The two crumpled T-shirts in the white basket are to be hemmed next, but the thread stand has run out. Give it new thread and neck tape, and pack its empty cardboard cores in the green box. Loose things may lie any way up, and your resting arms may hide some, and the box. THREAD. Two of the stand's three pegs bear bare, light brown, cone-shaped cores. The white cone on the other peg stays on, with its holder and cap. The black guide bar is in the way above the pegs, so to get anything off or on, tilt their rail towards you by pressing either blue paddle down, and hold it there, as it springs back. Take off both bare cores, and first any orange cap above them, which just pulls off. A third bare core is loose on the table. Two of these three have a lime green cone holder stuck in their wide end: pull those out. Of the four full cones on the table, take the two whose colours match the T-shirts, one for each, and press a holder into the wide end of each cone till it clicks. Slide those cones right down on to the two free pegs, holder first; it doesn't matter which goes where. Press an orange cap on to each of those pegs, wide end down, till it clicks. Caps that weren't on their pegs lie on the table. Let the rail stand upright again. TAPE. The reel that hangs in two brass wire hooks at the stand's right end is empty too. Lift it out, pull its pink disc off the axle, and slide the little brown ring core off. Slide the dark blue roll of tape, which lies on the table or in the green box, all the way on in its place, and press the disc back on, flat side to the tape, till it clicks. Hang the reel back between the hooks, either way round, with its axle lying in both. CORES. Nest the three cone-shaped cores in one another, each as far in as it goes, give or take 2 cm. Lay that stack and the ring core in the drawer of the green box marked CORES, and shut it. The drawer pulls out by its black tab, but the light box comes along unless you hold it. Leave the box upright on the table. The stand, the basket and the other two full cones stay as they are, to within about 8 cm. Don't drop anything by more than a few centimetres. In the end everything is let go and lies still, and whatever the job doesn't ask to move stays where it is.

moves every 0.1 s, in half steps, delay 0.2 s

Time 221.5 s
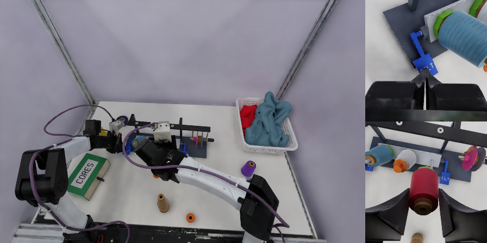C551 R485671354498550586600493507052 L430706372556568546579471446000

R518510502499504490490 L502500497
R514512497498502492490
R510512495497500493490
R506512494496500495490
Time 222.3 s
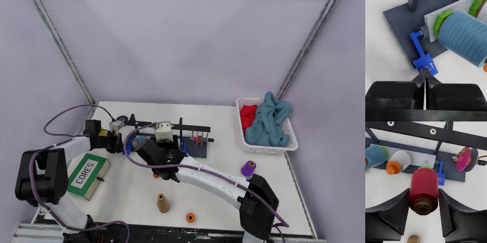C551 R488672355502550587599488504052 L430706372556568546579471446000

hold
hold
hold
hold
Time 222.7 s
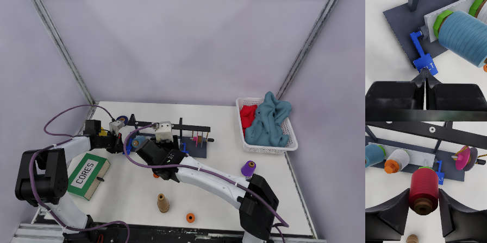C551 R489672355502550586599488504052 L430706372556568546579471446000

R496502502
R495504504
R495504504
R493504503
R495502504
R495498504
R495498504
R495498504
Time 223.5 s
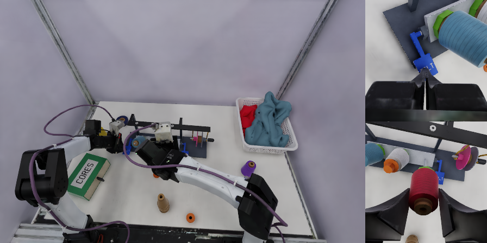C551 R488673355503551586599487504052 L430706372556568546579471446000

R495498504
R495498504
R495498504
R494498501
R494498501
R496498500
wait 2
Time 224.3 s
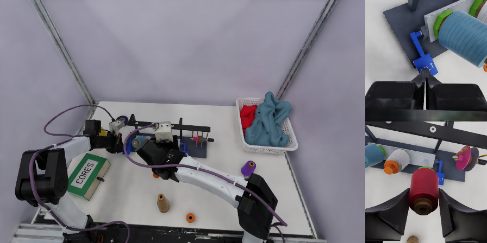C551 R488673355502550586599488504052 L430706372556568546579471446000

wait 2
R498504499499500497490
R497510501
R497512501
R497514501498500496490
R497518501496500495490
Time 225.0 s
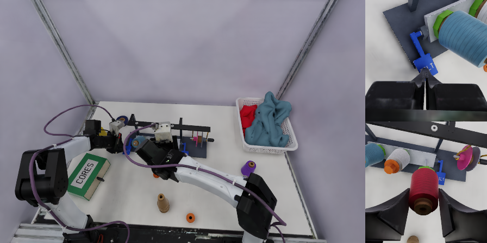C551 R488674356503551586599488504052 L430706372556568546579471446000

R497520501497500493490
R497518498496498495490
R496512495496498495490
R499506497
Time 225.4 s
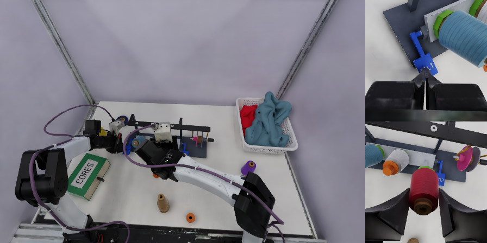C551 R488676357504550587599487503052 L430706372556568546579471446000

R502502501497500498490
R502500504
R501498506
R500498504
R500496504
R499494502
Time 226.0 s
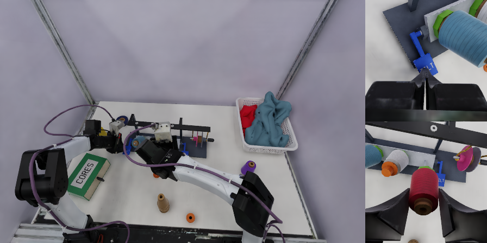C551 R488676357504550586599487503052 L430706372556569546579471446000

R498494499
R498492499
R498492499
R498492499
R501494498
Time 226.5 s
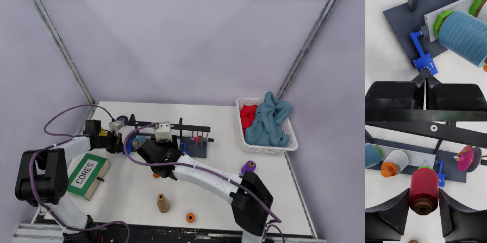C551 R488676358504551586599486503052 L430706372556569546579471446000

hold
hold
hold
R501502503502500504490
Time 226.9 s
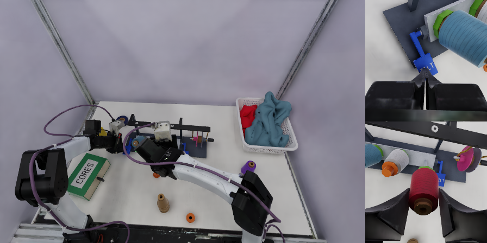C551 R488676358504551586599486504052 L430706372556569546579471446000

R504508505
R503512507506498506490
R505518508506496506490
R504520509506496506490
R502514508505498508490
R501510506503498507490
R501510506501498506490
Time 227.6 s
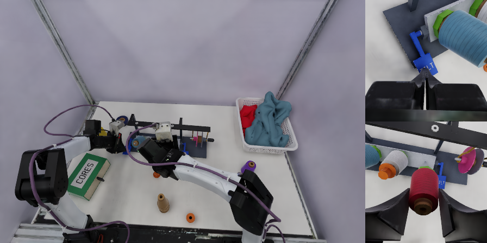C551 R488679360503550587599486504052 L430706372556569546579471446000

R503512507
R503514507
R504518509
R503520511
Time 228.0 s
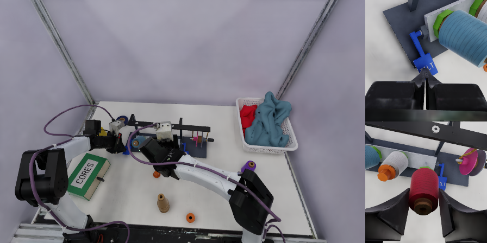C551 R488680361502550586599487505052 L430706372556569546579471446000

R503520511
R501524513
R501526513
R502528515
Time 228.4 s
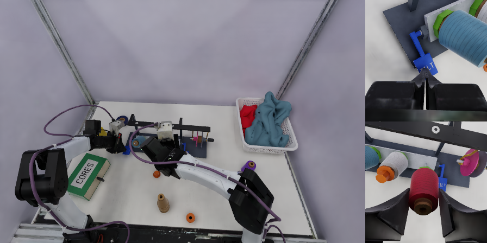C551 R489680362501551586599488506052 L430706372556569546579471446000

R502528515
R502528515
R501526513
R501526513
